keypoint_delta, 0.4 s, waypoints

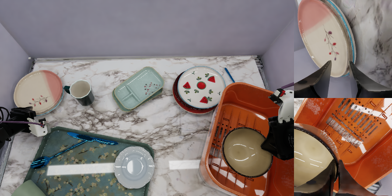R 326 523 125, -19 89 42, 96 7 29, 6. L -467 720 300, 29 65 70, 1 73 -69, 32. Camera 772, 0 89 45, 100 0 0

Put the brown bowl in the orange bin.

R501608500502506482490507479 L500500500500497503500503497
